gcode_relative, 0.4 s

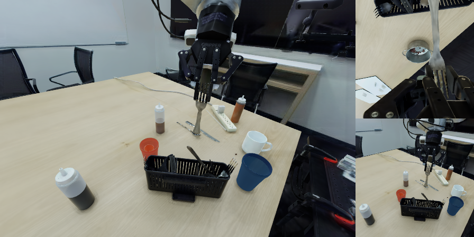R 526 291 346, -21 48 -85, -91 -42 -1, 24. Camera 409 534 465, 49 -66 -57, -78 -62 4

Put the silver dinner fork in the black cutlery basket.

G91 G1 X-12.7 Y29.5 Z-7.1 A7.0 B2.9 C5.4 S0.0
